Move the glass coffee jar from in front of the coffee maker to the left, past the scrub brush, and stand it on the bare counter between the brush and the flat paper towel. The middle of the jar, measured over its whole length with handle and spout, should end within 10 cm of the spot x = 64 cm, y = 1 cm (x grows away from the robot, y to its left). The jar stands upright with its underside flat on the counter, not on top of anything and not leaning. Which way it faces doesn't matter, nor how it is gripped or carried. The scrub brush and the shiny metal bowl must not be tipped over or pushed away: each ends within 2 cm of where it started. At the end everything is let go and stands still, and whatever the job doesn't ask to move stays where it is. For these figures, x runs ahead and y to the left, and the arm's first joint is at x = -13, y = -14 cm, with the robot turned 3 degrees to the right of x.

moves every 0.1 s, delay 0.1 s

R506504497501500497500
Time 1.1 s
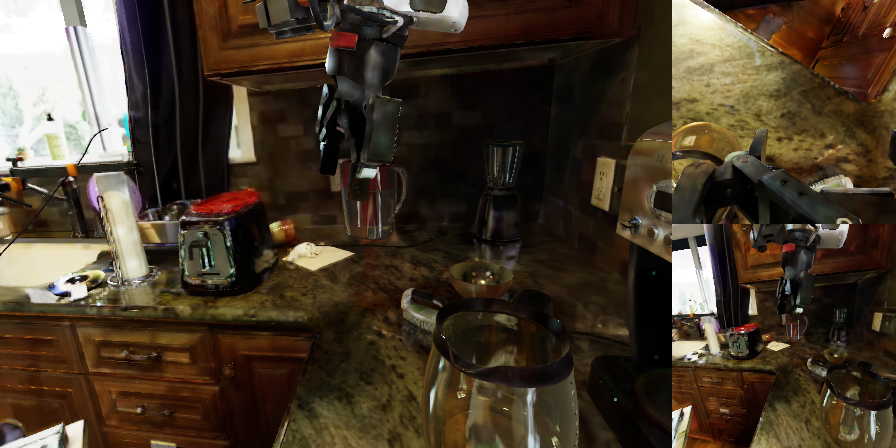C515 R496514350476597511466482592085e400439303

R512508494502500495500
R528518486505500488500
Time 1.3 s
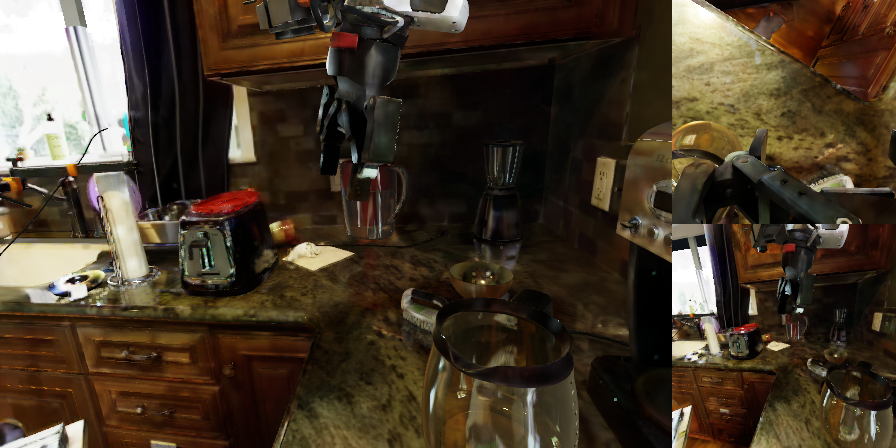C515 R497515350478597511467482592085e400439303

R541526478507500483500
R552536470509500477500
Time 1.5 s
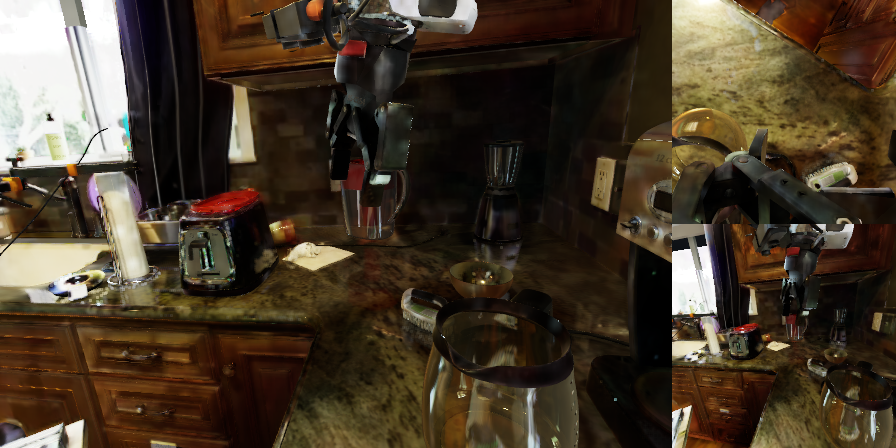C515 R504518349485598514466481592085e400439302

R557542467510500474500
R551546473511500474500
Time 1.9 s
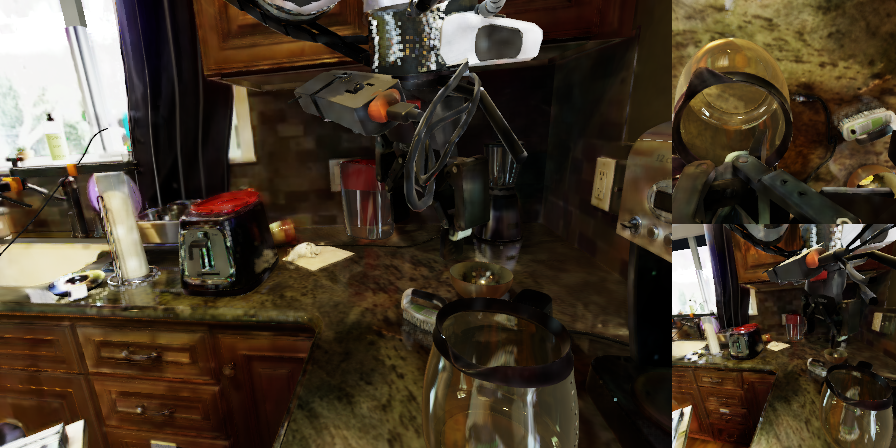C515 R522532340512596524461482591085e400439301

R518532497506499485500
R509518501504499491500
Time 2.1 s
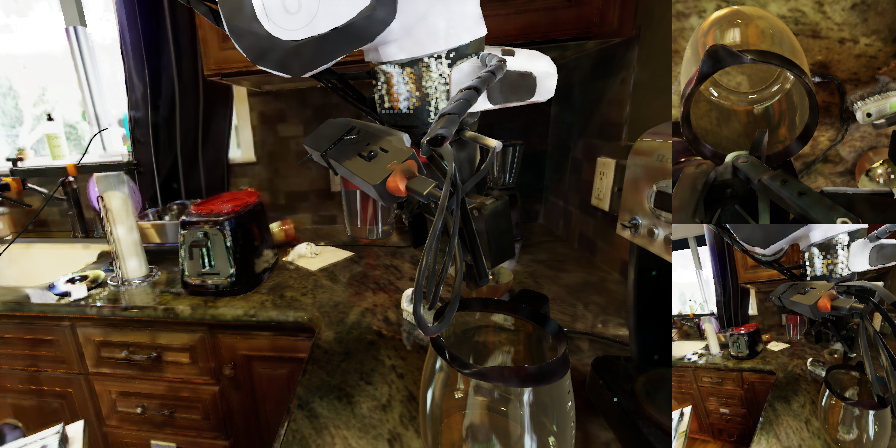C515 R526538339520594527460483590085e401440301

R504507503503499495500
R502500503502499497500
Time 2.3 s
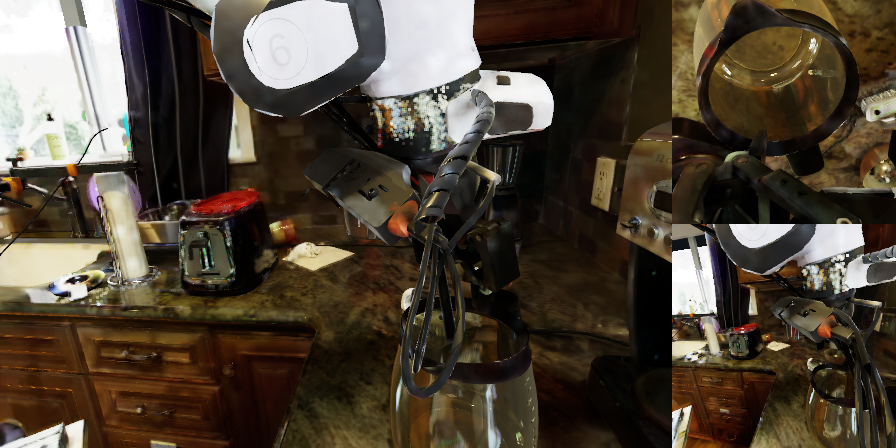C515 R526541339523593528460483590085e401440301

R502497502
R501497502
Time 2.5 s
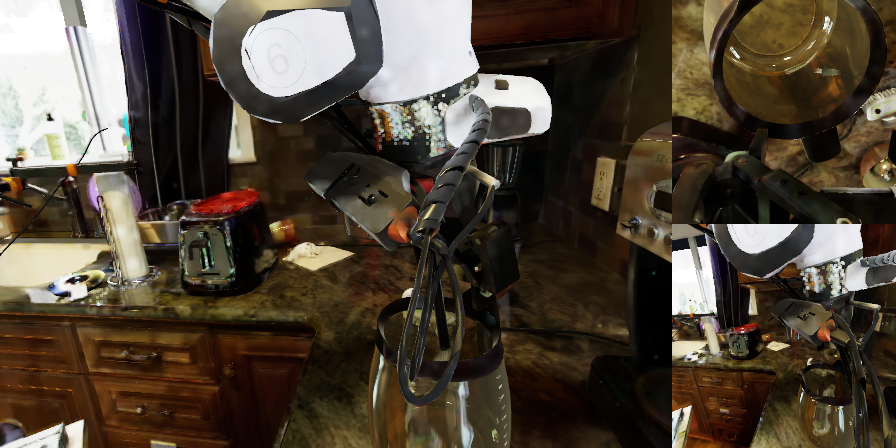C515 R527540339523593528460483590085e402440301

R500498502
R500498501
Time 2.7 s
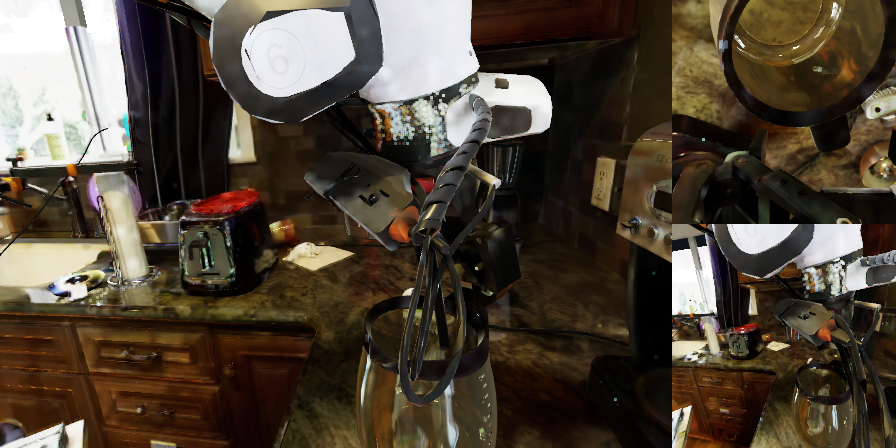C515 R527540340524593528459483590085e402440301

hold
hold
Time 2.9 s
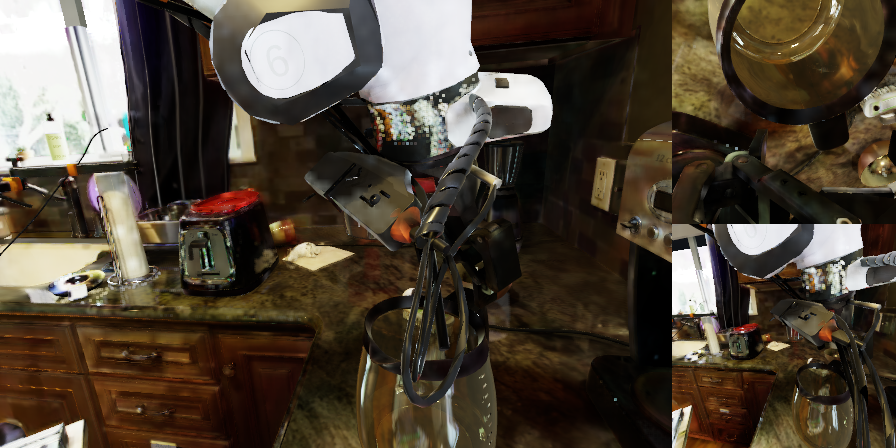C515 R527540340524593529459483589085e402440301

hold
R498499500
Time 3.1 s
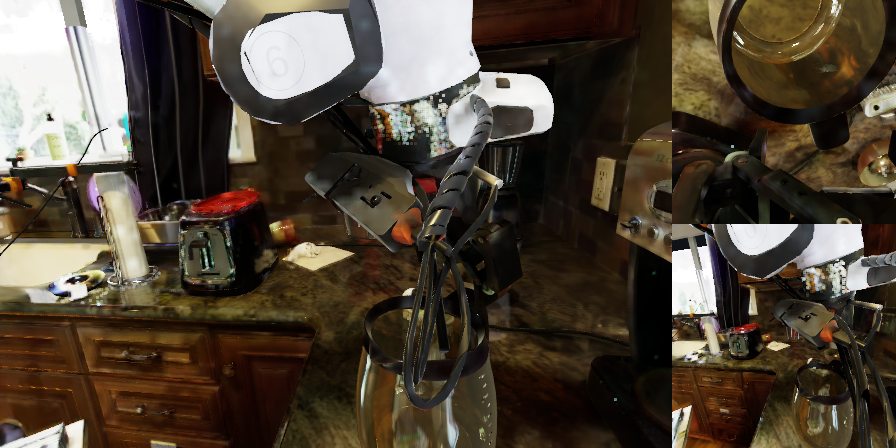C515 R527540340524593529459483589085e402440301

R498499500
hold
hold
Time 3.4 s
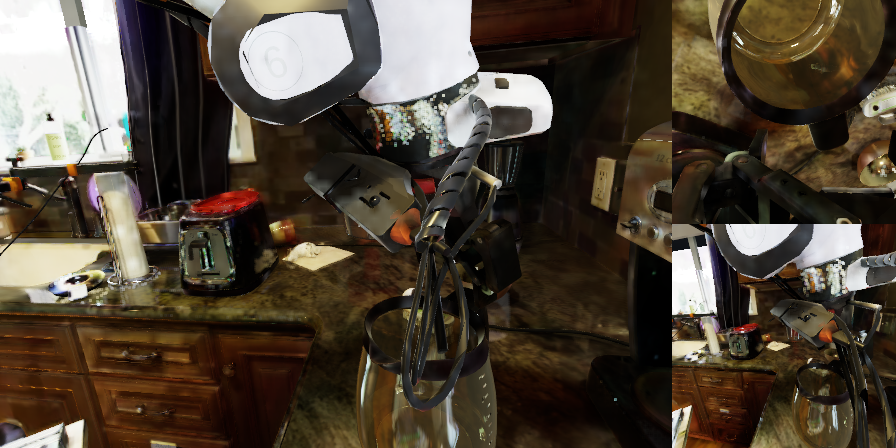C515 R527540340524593529459483589085e401440301

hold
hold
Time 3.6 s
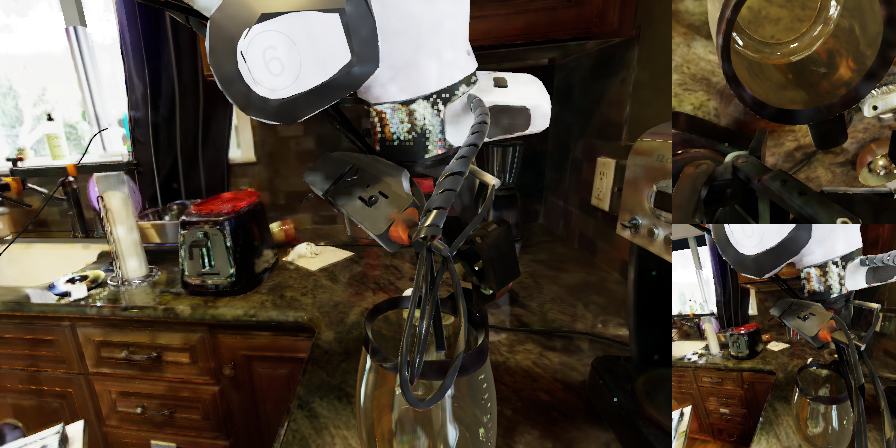C515 R527540340524592529458483589085e401440301

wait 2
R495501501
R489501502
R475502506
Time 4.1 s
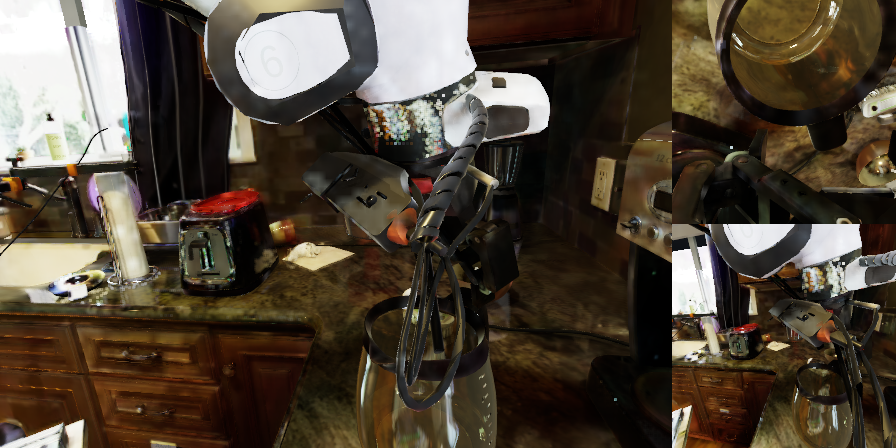C515 R526540340524593529458482589085e400439300

R463502508
R455506512
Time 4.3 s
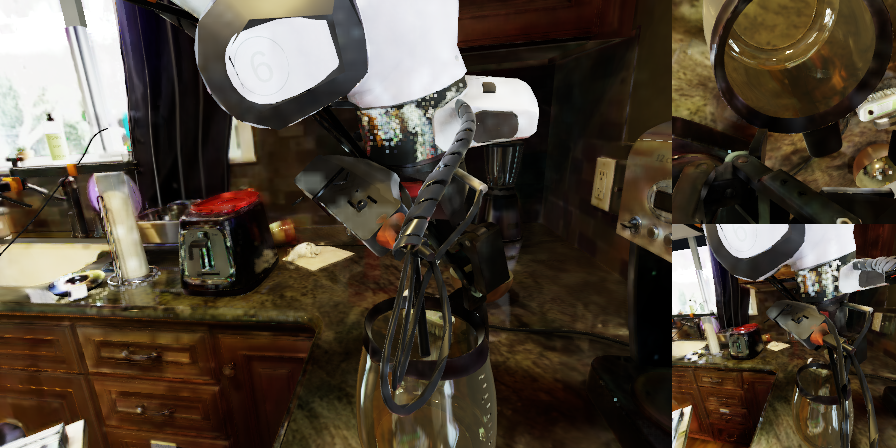C515 R522541341523592530458482589085e398439299

R450510513
R464523514
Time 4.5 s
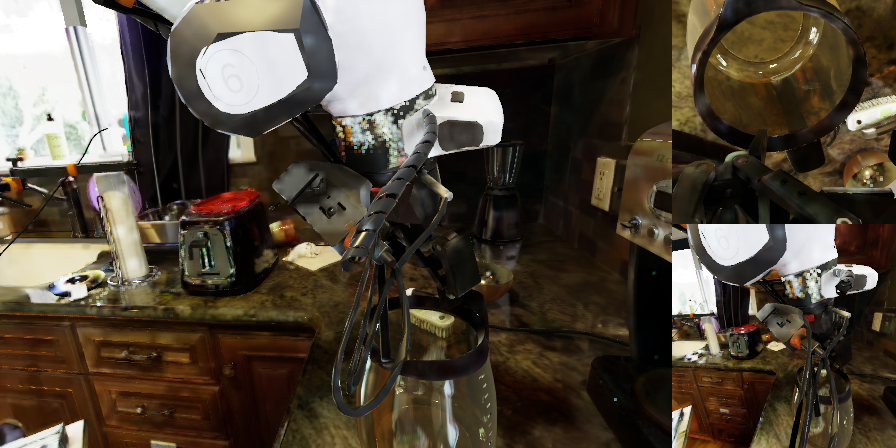C515 R516542343523592531457481588085e393439298

R479534514
R494536511
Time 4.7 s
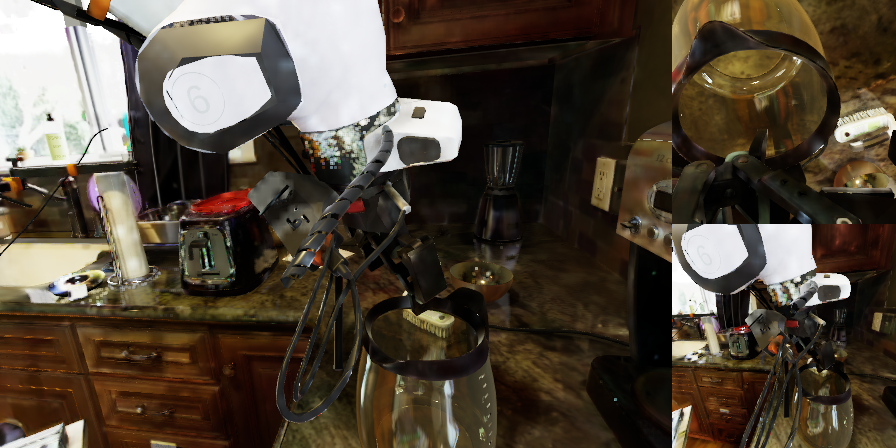C515 R511546345524592531457481588085e391440297

R503534510
R508526508
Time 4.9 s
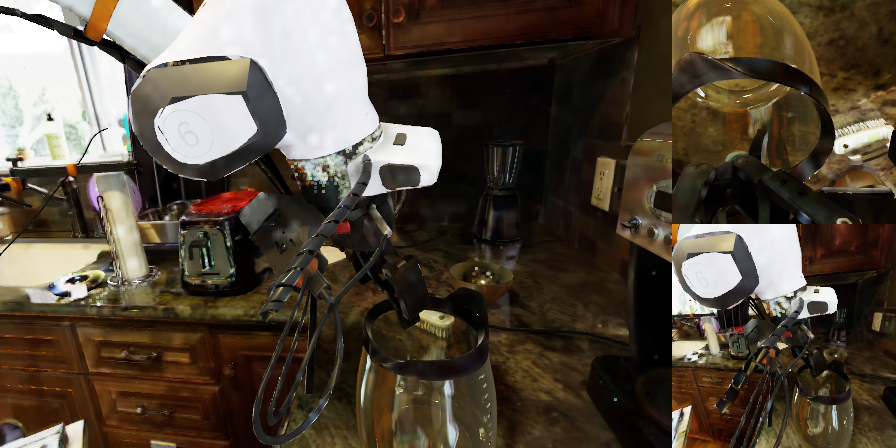C515 R509551347524592530457482589085e393439297

R510520507
R509513504499500501460
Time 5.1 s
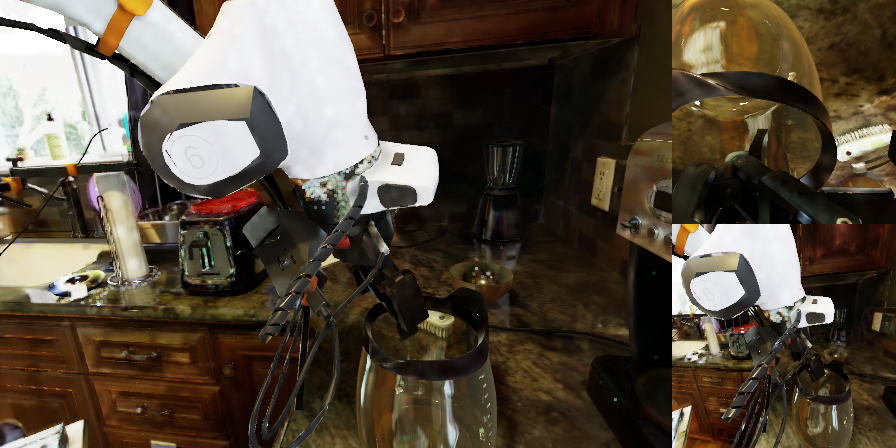C515 R510554348524592530458482589085e395439299

R509508503499500501460
R508504502499500500460
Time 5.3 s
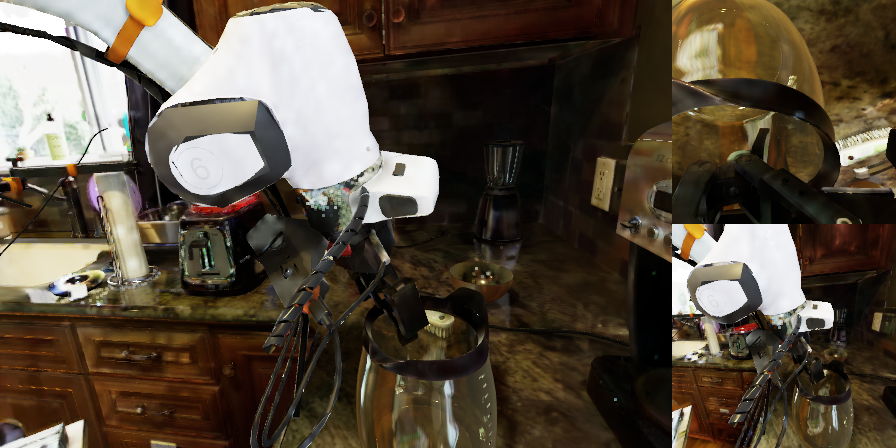C515 R510556348524592530458482589072e396439299

R509501502499500500460
R508501502500500500460
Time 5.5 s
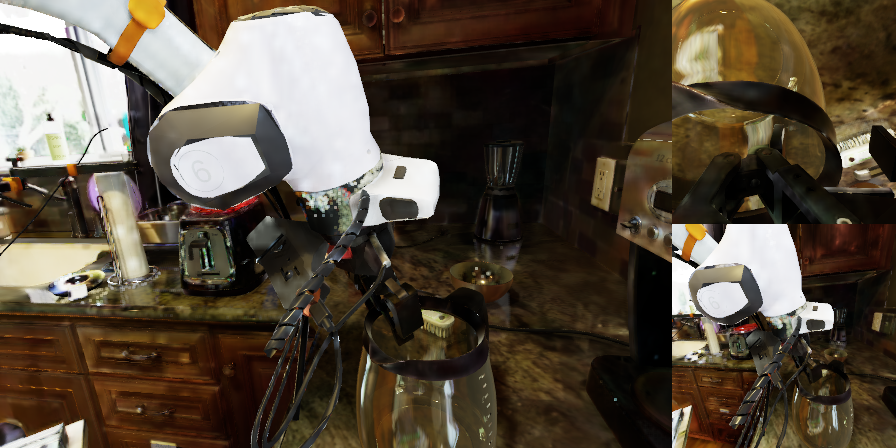C515 R510556348524592530459482589053e397439300

R508501502500500500460
R508501502500500500460
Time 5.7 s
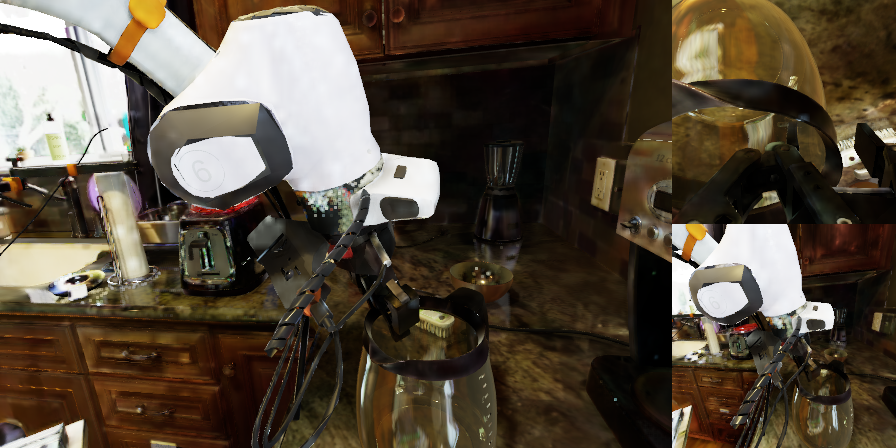C515 R510556348524592530459482589034e397439300

R506502501499500500467
R504502501499500500476
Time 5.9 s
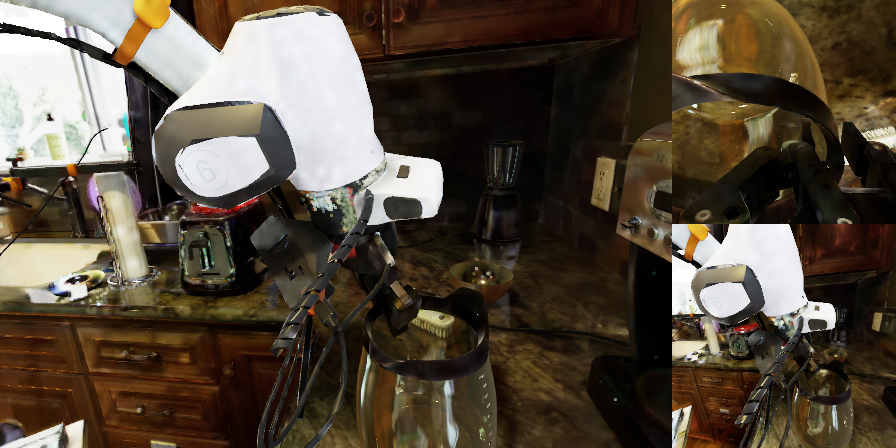C515 R511556348524592530459482589014e398439300

R502501500500500500486
R500501500500500501490
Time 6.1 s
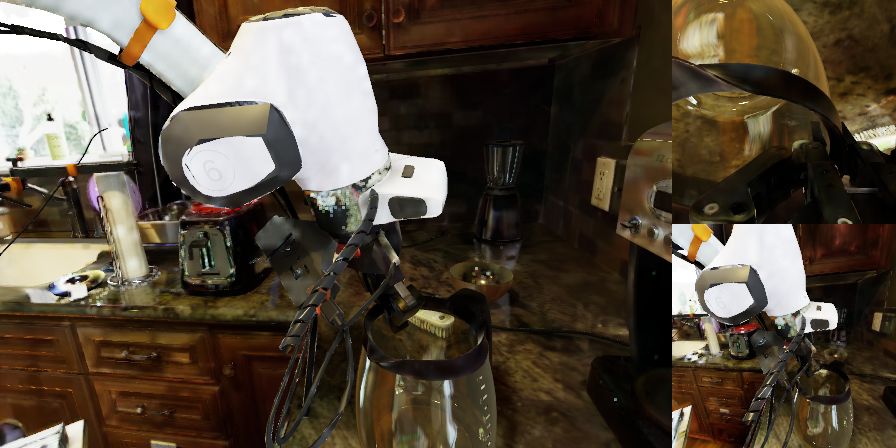C515 R512556349524592529458483589011e399439301

R499501499500500501490
R499501499500500501490
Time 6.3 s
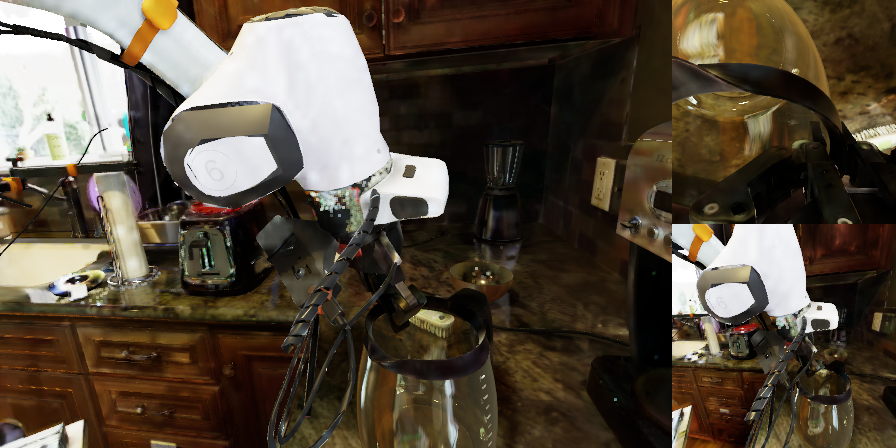C515 R512556349524592529459482589011e399439301

R498501499
R498501499
R498501499
R498501499
R498501499
R498501499
R498495500
R497490500
R492476504
R488463508
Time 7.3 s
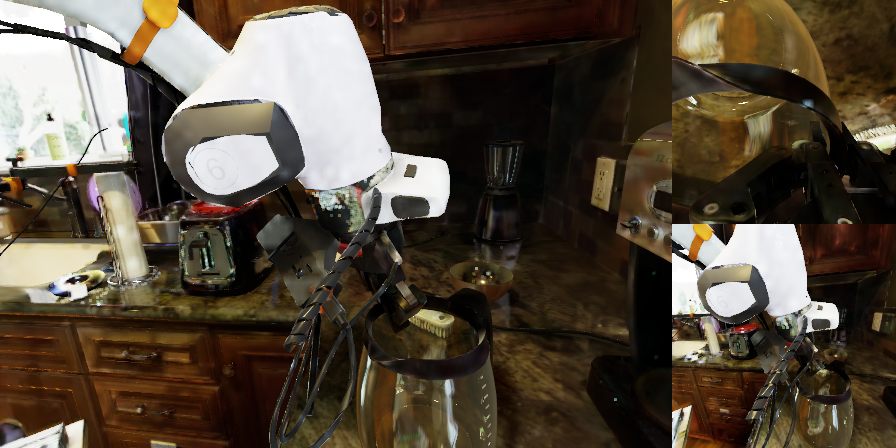C515 R512556349523593530458482589011e399439301

R482445513
R478428518500501497490
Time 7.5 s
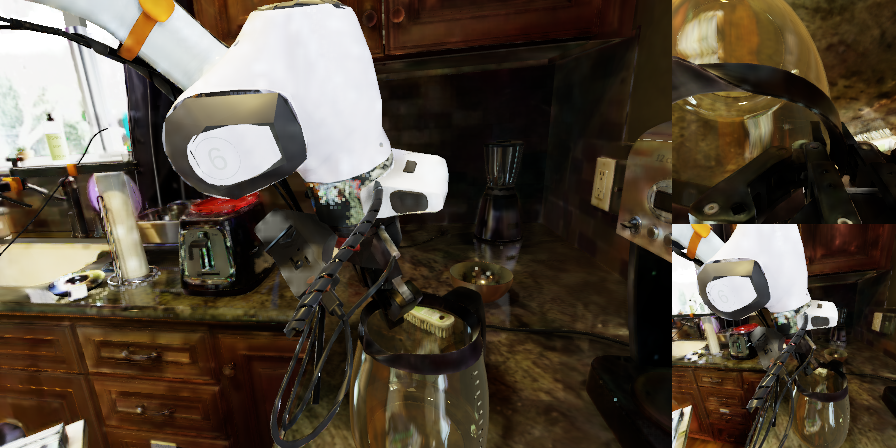C515 R509553351520593529458481589011e396439300

R478423518500501495490
R478425516500502495490
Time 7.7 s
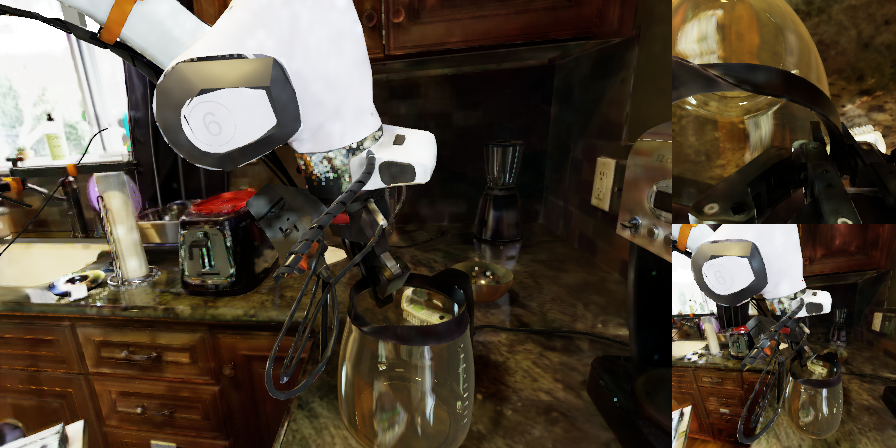C515 R506544355519593530458480588011e390440297

R482440509500502495490
R487454504499502495490
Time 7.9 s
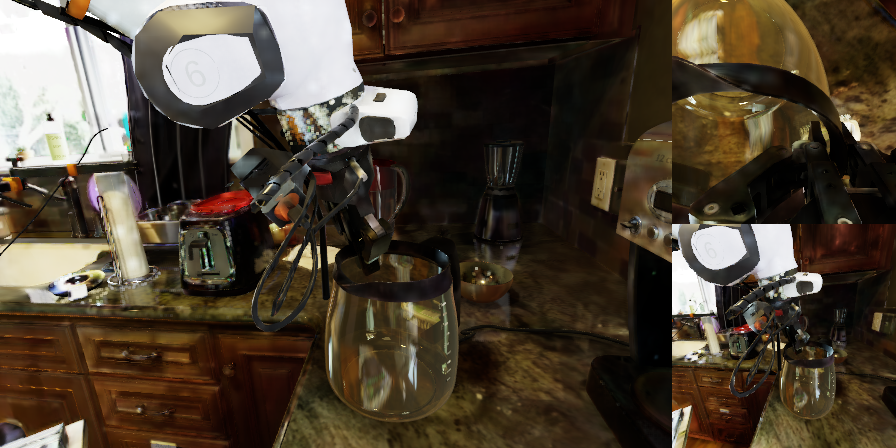C515 R503536358520593531457480588011e385440295

R494469499498502496490
R499478496498503496490
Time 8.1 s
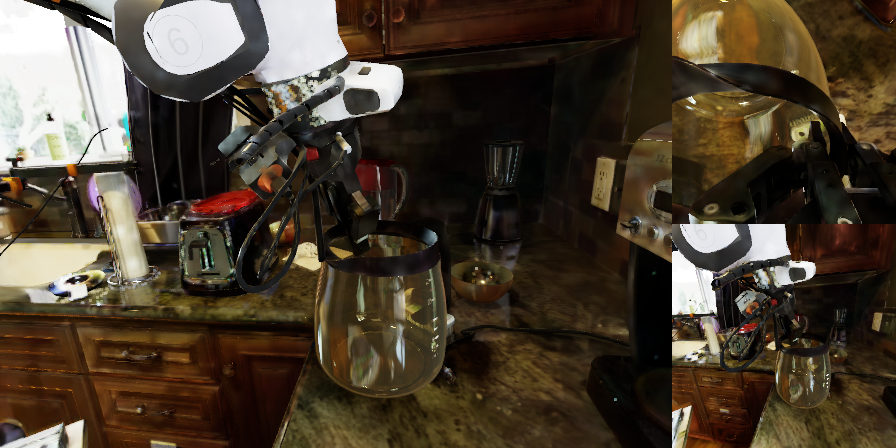C515 R501532358520593531457479588011e382441294

R502483496498503496490
R503484496498502496490
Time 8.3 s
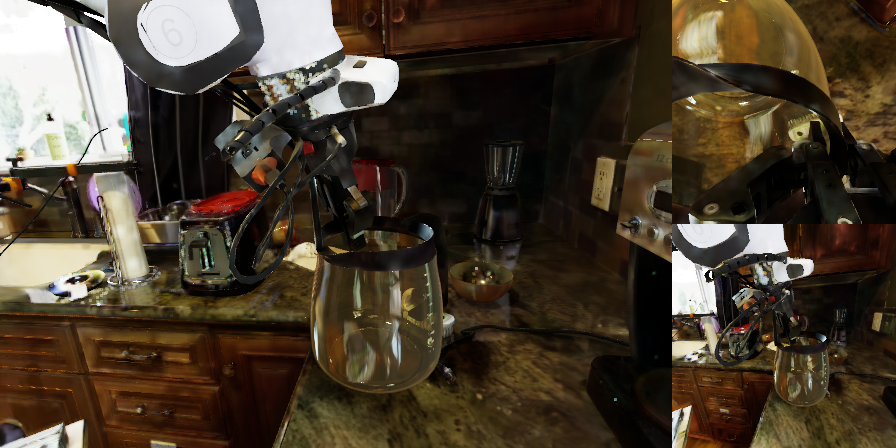C515 R501532358520593531458479588011e381441294

R503484497498502496490
R503484497498502496490
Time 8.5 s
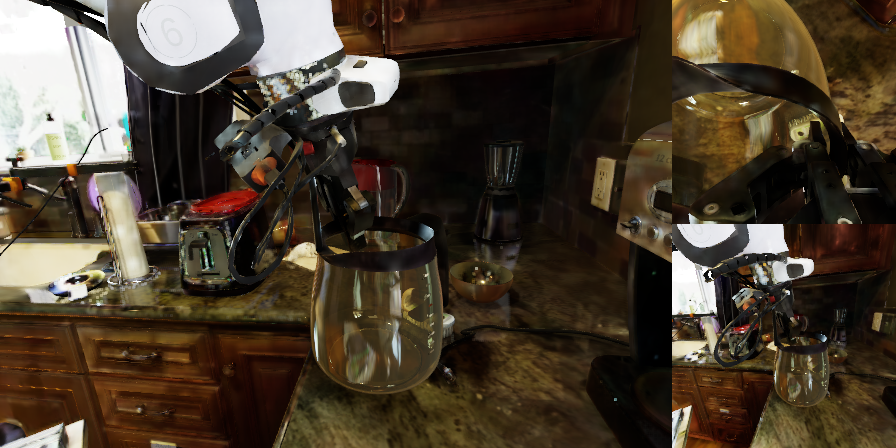C515 R501532358520593531458480588011e381441294

R502485498499502496490
R501488499499501497490
